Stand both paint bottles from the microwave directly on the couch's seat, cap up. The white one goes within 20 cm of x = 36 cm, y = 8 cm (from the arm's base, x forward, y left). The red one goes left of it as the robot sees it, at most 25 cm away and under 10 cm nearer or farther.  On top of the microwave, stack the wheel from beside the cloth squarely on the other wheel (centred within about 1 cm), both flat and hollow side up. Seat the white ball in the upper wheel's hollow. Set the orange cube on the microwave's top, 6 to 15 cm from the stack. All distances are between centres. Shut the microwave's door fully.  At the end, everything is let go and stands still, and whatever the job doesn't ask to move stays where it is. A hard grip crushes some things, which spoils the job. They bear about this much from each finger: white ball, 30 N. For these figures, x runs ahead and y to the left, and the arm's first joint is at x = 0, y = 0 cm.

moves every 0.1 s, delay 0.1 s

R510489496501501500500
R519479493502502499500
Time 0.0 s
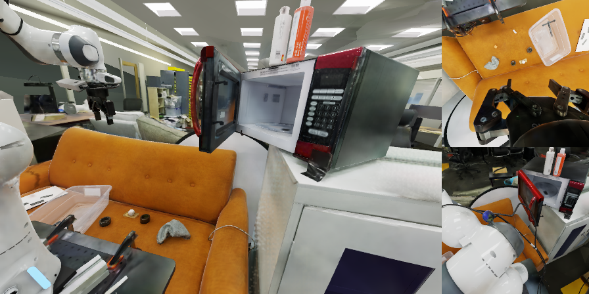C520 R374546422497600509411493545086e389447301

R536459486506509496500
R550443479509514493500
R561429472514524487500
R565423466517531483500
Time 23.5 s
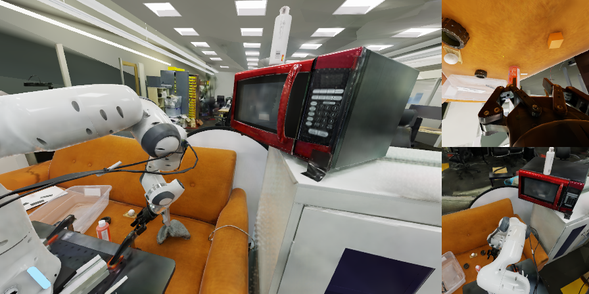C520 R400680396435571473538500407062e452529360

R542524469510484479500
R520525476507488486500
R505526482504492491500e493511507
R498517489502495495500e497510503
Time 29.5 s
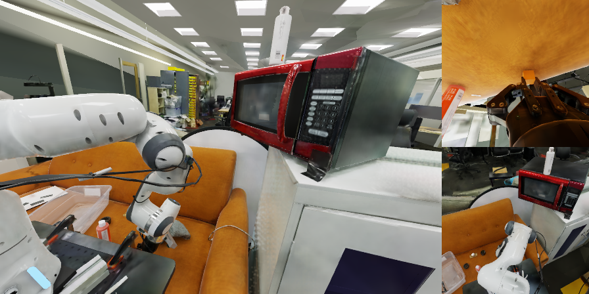C520 R417700363456581461565499424025e459537352

R498506502501501500475
R498506502501500500475
R498506502
R498506502
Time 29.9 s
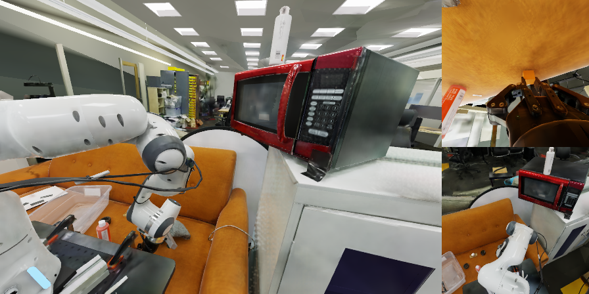C520 R417700363456581462564499424025e460537351

R498506502
R498506502
R498506502
R500493508
R503481514
R510457522501502500490
R518434526500503499490
R528412519498505499490
R534398510497508500490
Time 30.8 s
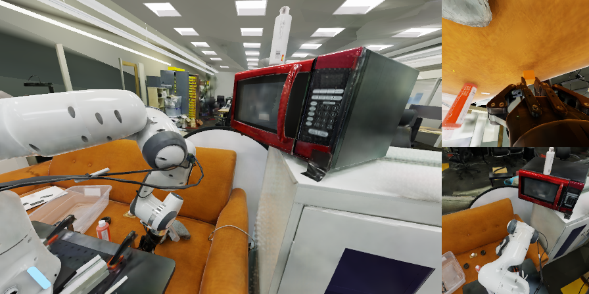C520 R420692372455583466562502422025e462531349

R537391498497511501490e511404454
R538390489497514501490
R537393481497517501490
R536396476497519501490
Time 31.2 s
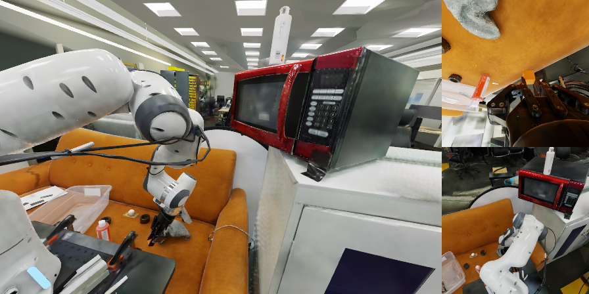C520 R434666377452583472553501415025e466509337

R534399473497520501490
R533400472498520501490
R533401470498520501490e460420442
R532402470499521501490e451424447
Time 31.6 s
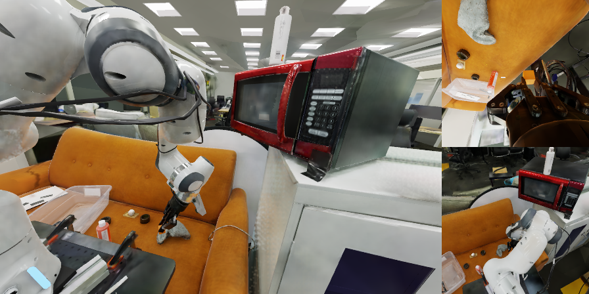C520 R449639372447583482531500405025e463487319

R532403469499522501490
R531405469500522501490
R530405469500522500490
R529406471500522500490
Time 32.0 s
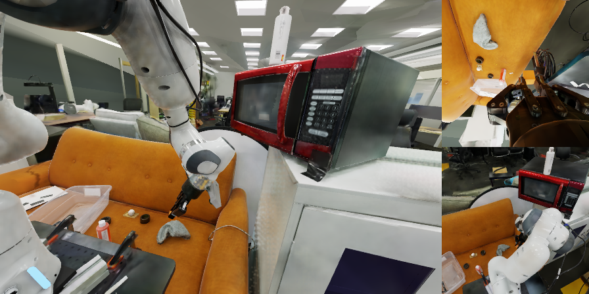C520 R464613365444583497506500400025e451469303

R528406472499523500490e420448502
R528407474499524499490
R530406478500525499490
R532406481501526499490
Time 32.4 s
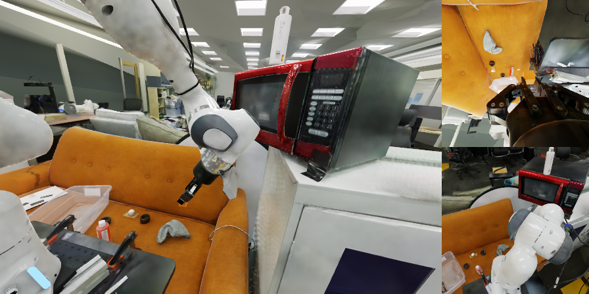C520 R476587355445583510479498402025e433456300

R533405484502526499490
R534405486502527498490
R536405488502530499490
R537404490502532499490
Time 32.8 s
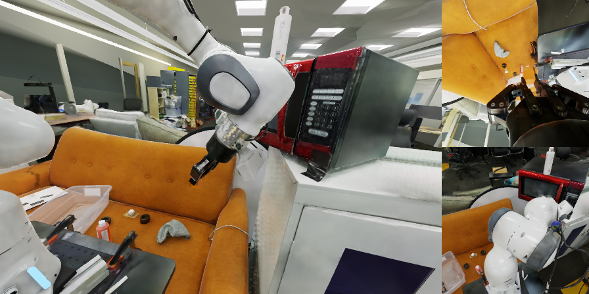C520 R488562347451584524452497412025e418450305

R538404493503533499490
R539404495503534499490
R540404498503536499490
R541403500504538499490
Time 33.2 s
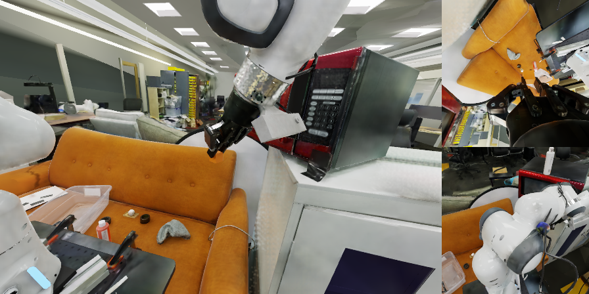C520 R502537340464585538424497435025e410448308

R542403503504540499490
R543402505504542499490e487498501
R543406509504544499490e487498502
R542409514504545499490
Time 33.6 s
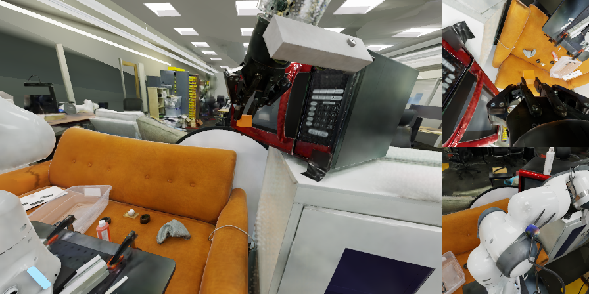C520 R517512336485586549404498474025e407448309

R543417522504546499490
R542422527504547498490
R540430531504547498490
R539436535504546498490
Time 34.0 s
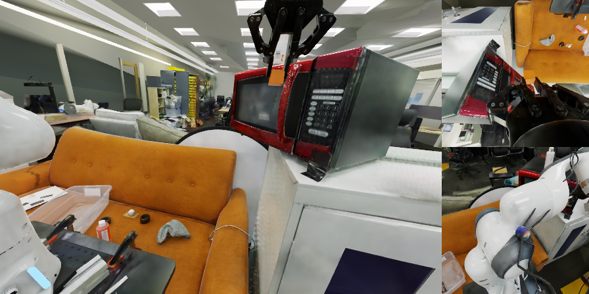C520 R531490336511586549403499524025e405448310

R537446537503544498490
R536453535502541499490
R536461534501538499490
R537465534502535499490
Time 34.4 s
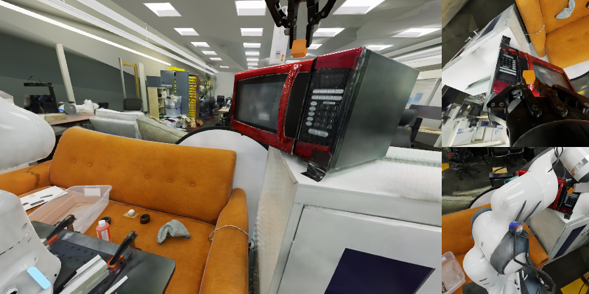C520 R543475344534586538425501566025e405448312

R540469535503531499490
R542472536505527499490
R548476537506521499490
R553480539507516500490
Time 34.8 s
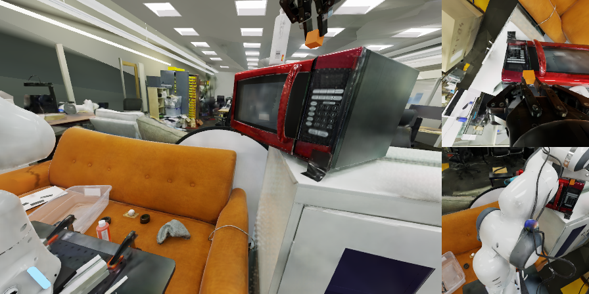C520 R554469350547586519453506588025e414450309

R553488539509509501490e586534483
R549498536509503503490e581538498
R538506529507499504490
R527508526505498503490
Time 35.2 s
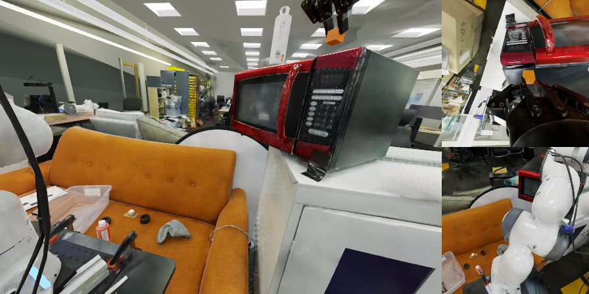C520 R570466357551584516465504594025e433456303

R515509523504498503490
R508509521502498502490
R501511518
R497513517
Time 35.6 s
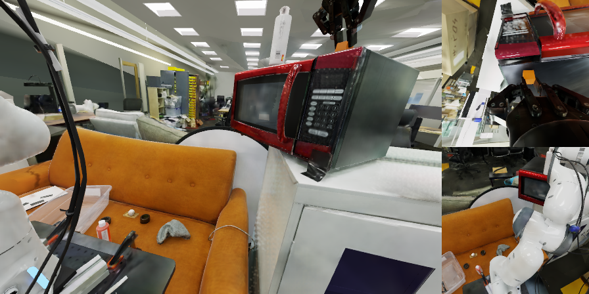C520 R578471359550585519465500594025e443462304

R495509515
R495509515
R494509515
R494509515
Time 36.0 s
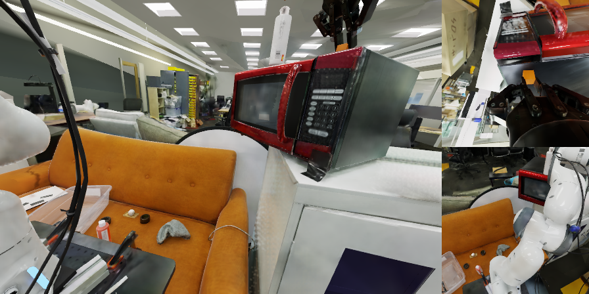C520 R578471360550584519465500594025e443463304

R494509515
R494509515
R494509513
R493509512
R493509512
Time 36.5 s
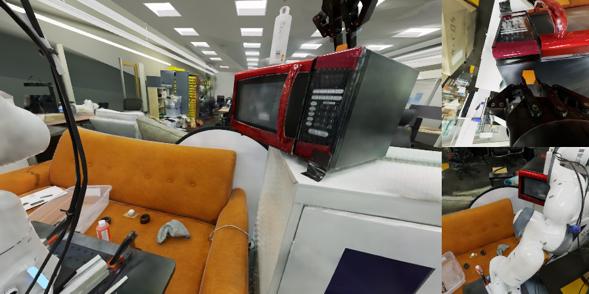C520 R578472361550584519464500593025e443463304

R493509511
R493509509
R493509508
R493509508
R497504502500500501530
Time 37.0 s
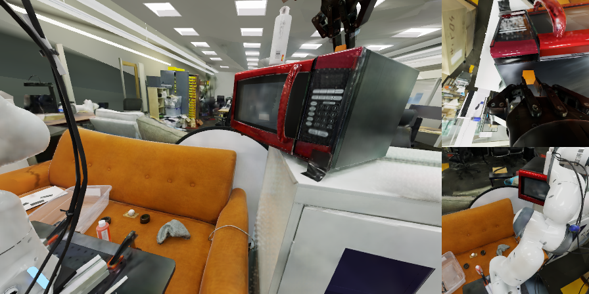C520 R579472361551584520464500593025e444463304

R500499496500501500530
R500499496500501500530
R499496498500500500522
R498494502501499500514
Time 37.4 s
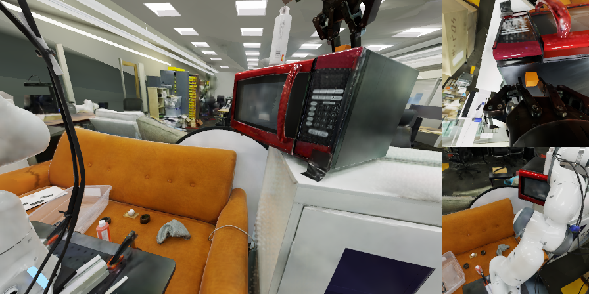C520 R579473360550584519465500594045e444463304

R497493504501499499505
R489485501
R481477498
R473475496
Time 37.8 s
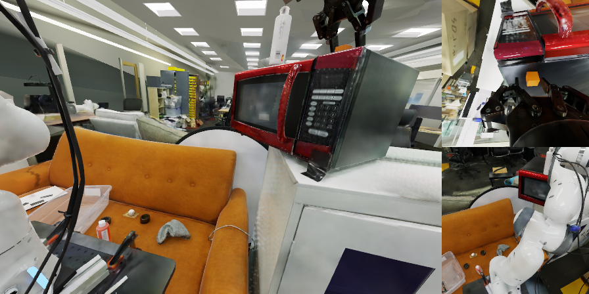C520 R579472359551584519466500594055e443462304

R468475494
R456476498
R446477502499496499500
R435472517499495497521
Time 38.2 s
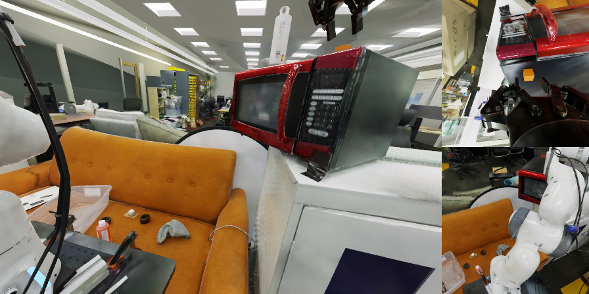C520 R572465358551583521466497594055e436458303

R428469528499494494521
R424469538498494492519
R423471543497494491510
R426474543497494491500
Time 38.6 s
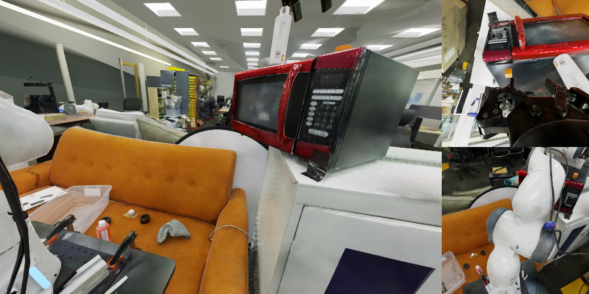C520 R554454369553580529459494591075e418451308

R431475542498494491500
R448478537498494492500e448499523
R463480536499494492500e468500512
R485487532500494494500
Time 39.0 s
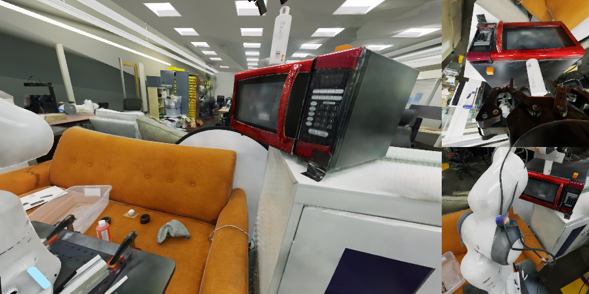C520 R535446383557576530455498589076e400448318

R502492527501495497500
R508496517501497499500
R508496513501497499500
R504493511502497499500
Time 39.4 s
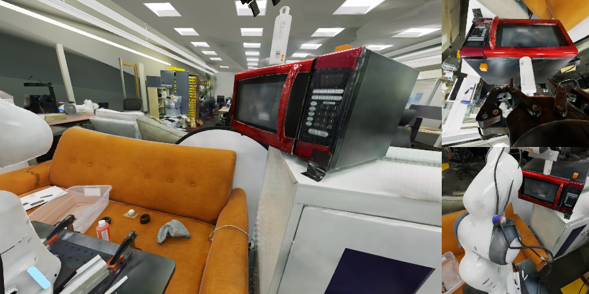C520 R533445388559575531453500588076e398449318

R500490510501497499500
R498489510
R497489510
R497492508
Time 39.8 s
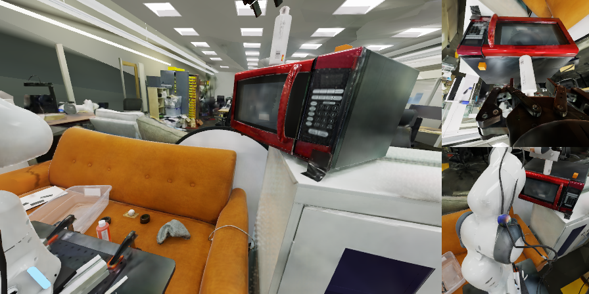C520 R534445389559574533452500587076e400448317

R498496504
hold
hold
R499502498
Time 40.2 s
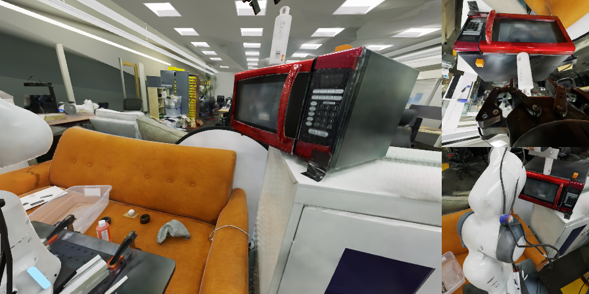C520 R534443391559573534450500587076e401448317

R499502499
hold
hold
hold
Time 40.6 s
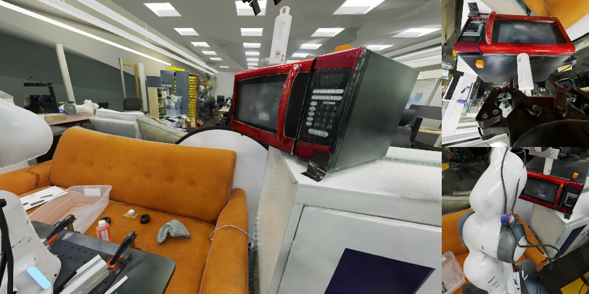C520 R534443391558574534450499587076e402448317

hold
R508506504
R516512509
R526517516
R535518520
R539514521503499499500
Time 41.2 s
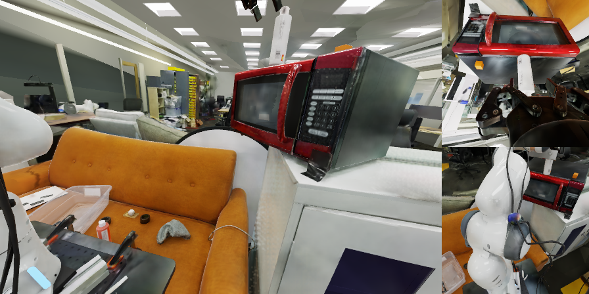C520 R537447393558575530452502587076e406449316

R539511522504498500500
R534506522505497500500
R528504523505497501500
R517502519504497501500
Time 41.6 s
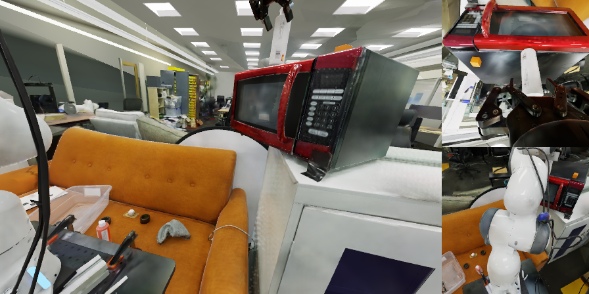C520 R547451396560575530453503588076e420451311

R508500515503497501500
R501499510502498501500
R498499508
R497500507500499500460
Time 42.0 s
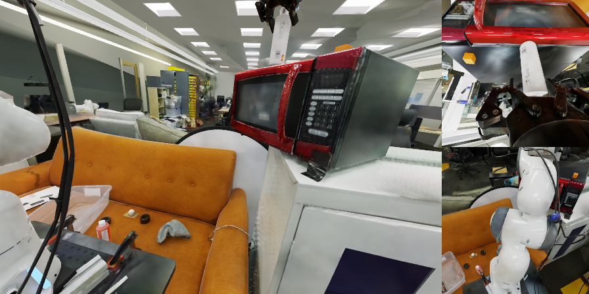C520 R552451399559574533452499587076e427454310

R497501507500498500460
R498503505500499500460
R499503502500499500460
R500502500500500500460
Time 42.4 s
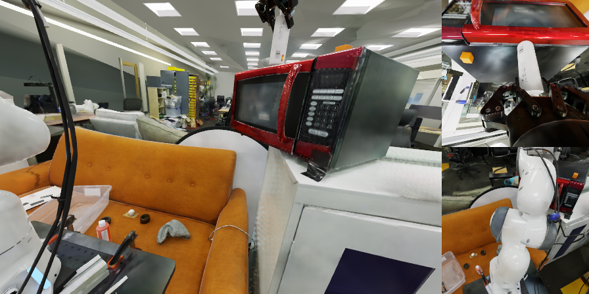C520 R550451401559574534451499587052e427454311

R501502500500500500460
R501502500500500500460
R501502500500500500460
R501502500
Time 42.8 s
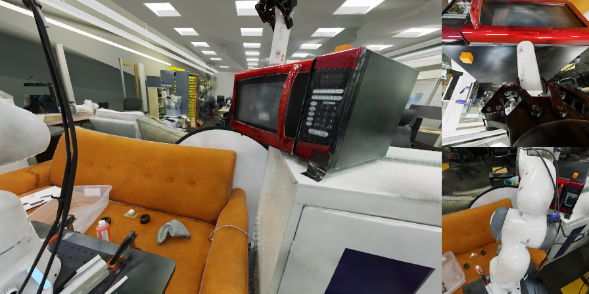C520 R550451401559574534451499587050e427454311

R501502500
R501502500
R501502500
R501502500
R501502500
R495492496
R489483493
R476480487
R463477480
R449479479498497499490
R439485481496495497490
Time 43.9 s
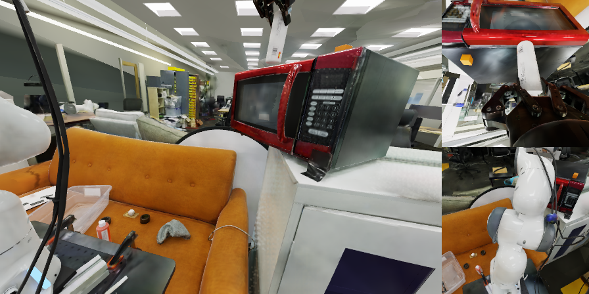C520 R546448399555574538449494586050e421452311

R426502497495488495490
R418517509495482494490
R419534520496475494490
R422546527497470494490e425504505
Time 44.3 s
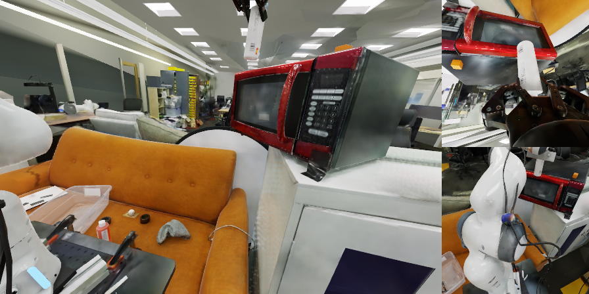C520 R525448402547574547435494575050e399449317

R431560529498467494490
R439568531500465495490
R448576528502465495490
R452579525502466495490
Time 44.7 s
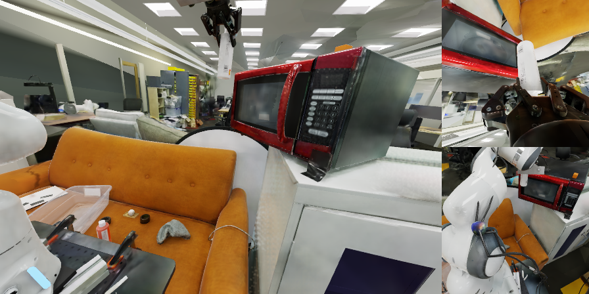C520 R503466412529575560413495549050e384449317

R455581520503467495490
R455581517503468495490e499498485
R456581514503469496490e506497486
R458582513503469496490
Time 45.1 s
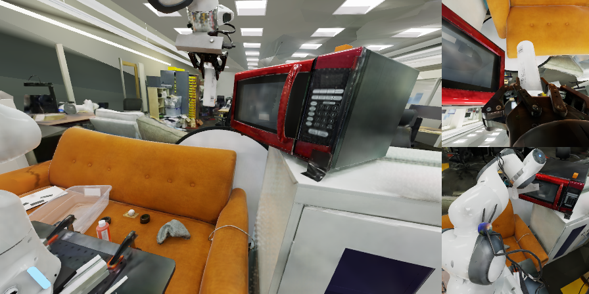C520 R489493417507574567401495516050e382449313

R459582512504469497490
R461582510504469497490
R461582508504470497490
R461581507504470498490
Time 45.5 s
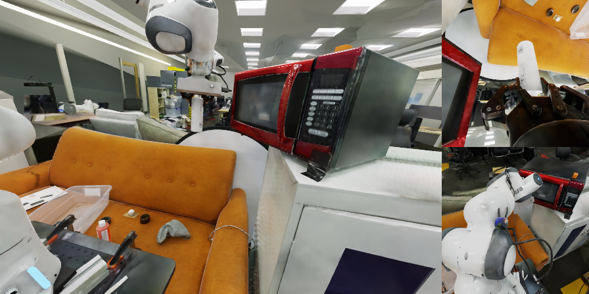C520 R476521419486574566401495484050e388448311

R460580505505470498490
R459579504505470498490
R458579503505470499490
R457579502505470499490
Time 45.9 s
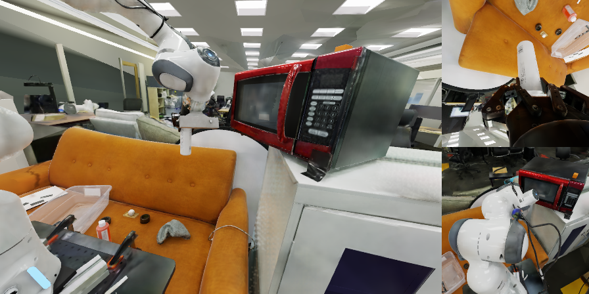C520 R463549417466573559411494455050e400448314

R455579500504469499490
R454579498504468498490
R452578494503467498490
R450577493503466499490
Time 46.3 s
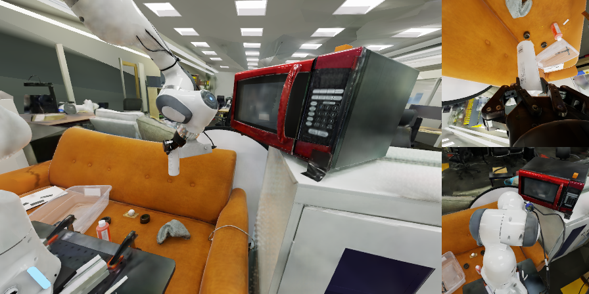C520 R449575414449571548428494431050e416452319

R447575490503466500490e550529532
R445573489504466500490e546533535
R444572487504466500490
R445571486504466500490
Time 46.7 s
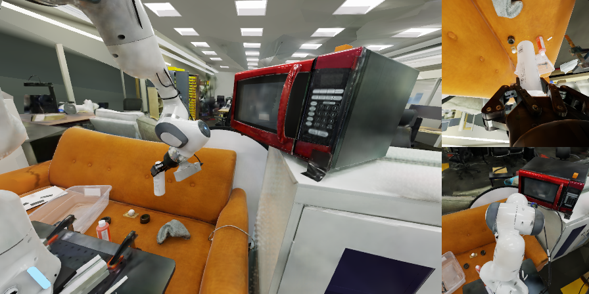C520 R432599407435571528454494411050e431460328

R446571485504466500490
R447571485504467501490
R449573487504469501490
R450575487504470502490e531565542
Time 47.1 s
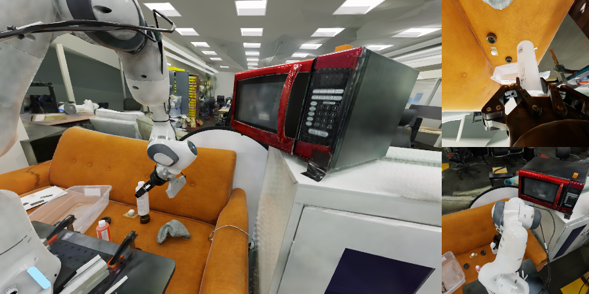C520 R414622398430571505485493401050e441472340

R453579489504472502490e529573541
R455582491504475503490
R463586495504480503490
R470588499504483503490
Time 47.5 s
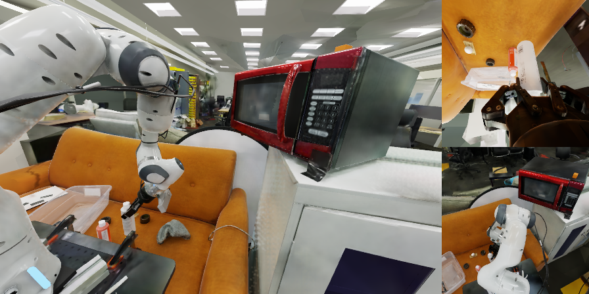C520 R399646390430570486513493401050e447492352

R480579505504488502490e513583523
R488568510504492502490e514575511
R495548514504497502490
R500533516503500502490
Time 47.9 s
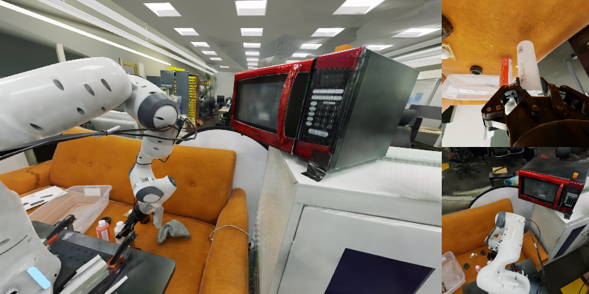C520 R392670386433570477526493404050e449514361

R502521517502501502490
R501514518502501502490
R500506516e510515492
R499506516503500501490e509514492
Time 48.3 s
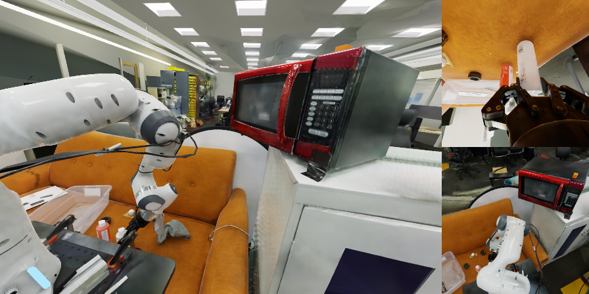C520 R392678386432569477526493404050e451523362

R499505515503501501490
R499505515503502501490
R499505515503502501490
R499505515503502500490
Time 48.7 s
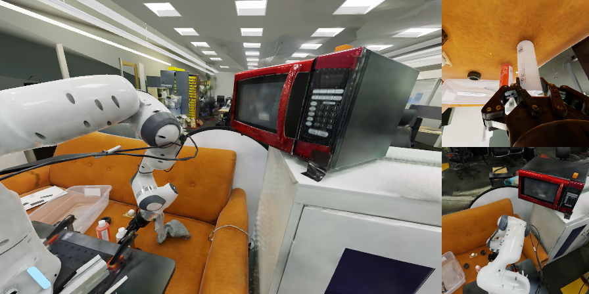C520 R393678386432569476527494404050e452523361

R499505515503501500490
R499505515503501500490
R499502508501501500536
R500499500500500500536
R500499500500500500536
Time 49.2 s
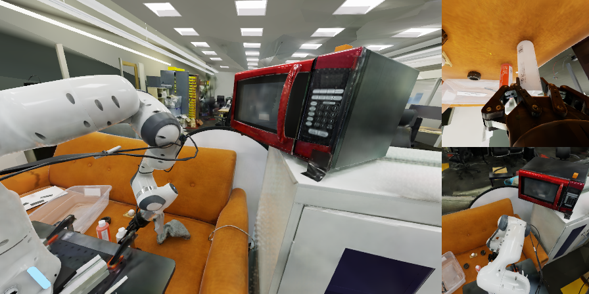C520 R393678386432569476527493404053e452523361

R499498502500500500530
R498496505501500501521e509503491
R498495508501500501512e510502491
R512490512
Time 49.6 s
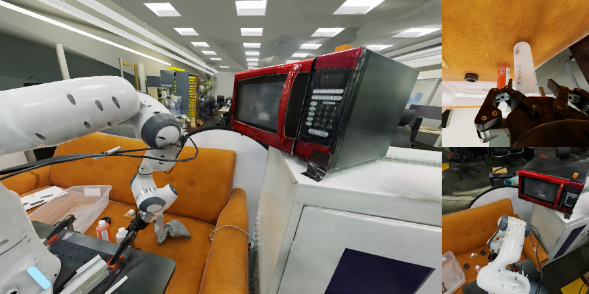C520 R393679384433569474528492404084e452524360

R526485517502502501500
R538478519502502502500
R546471519
R538468530502500501500
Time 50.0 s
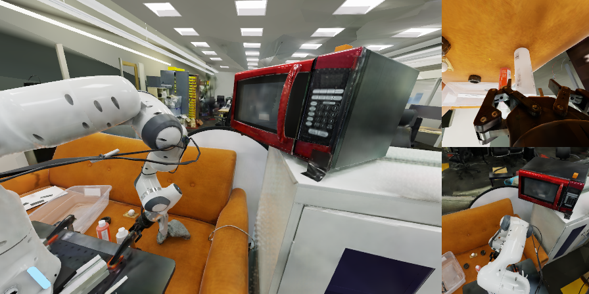C520 R400678386432570476526492404086e455523358

R528469541502499499500
R503473562503498497500
R483478578503499494500e478496522
R460486585503500492500e467502533
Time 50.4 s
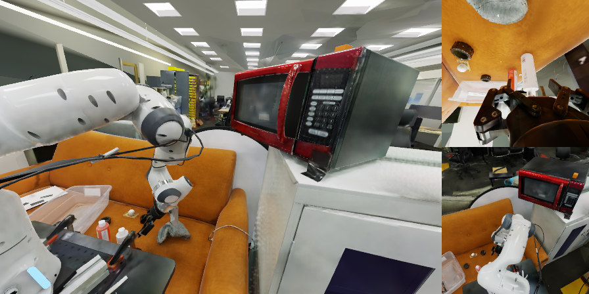C520 R409671398433571479524494403086e455519357

R445493585503501491500
R431503576504503490500
R422511566504505490500
R414518551504508491500
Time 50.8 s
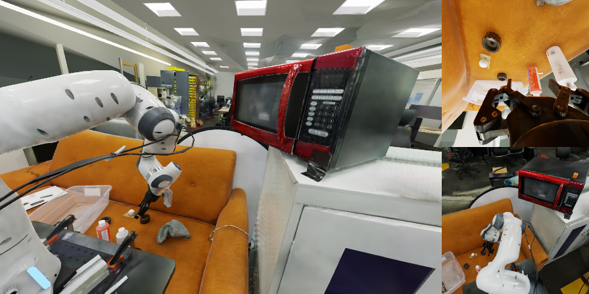C520 R393669420440578482522495403086e444520367

R410521540504510492500
R408526529504511493500
R408530522504511493500
R416536516504510494500
